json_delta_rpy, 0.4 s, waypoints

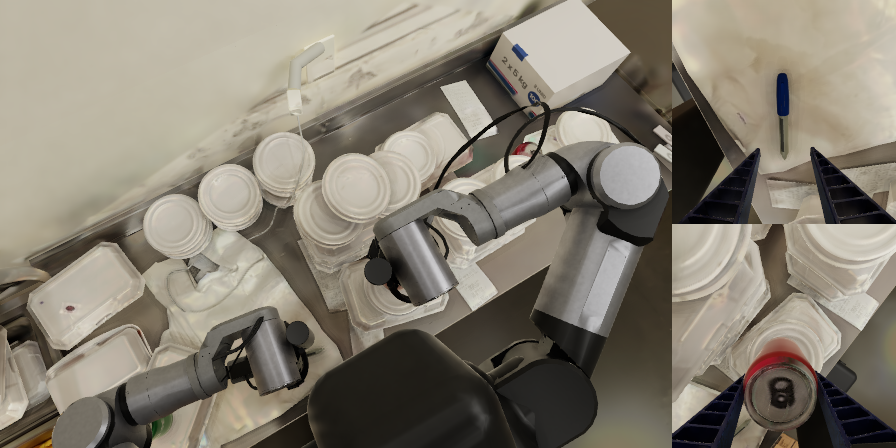R 262 -206 220, 17 -22 -96, -80 -60 0, 66. L 228 62 79, 0 -1 -100, 98 -22 0, 51. Camera 140 10 1059, 29 -16 -94, -49 -87 0

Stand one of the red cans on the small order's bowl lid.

{"right": {"position": {"x": -2.0, "y": -0.4, "z": -4.8}, "rotation": {"roll": -0.3, "pitch": 0.4, "yaw": 0.1}, "grip": 0.52}, "left": {"position": {"x": -1.1, "y": -1.1, "z": -3.1}, "rotation": {"roll": 0.3, "pitch": -0.1, "yaw": -0.3}, "grip": 0.48}}
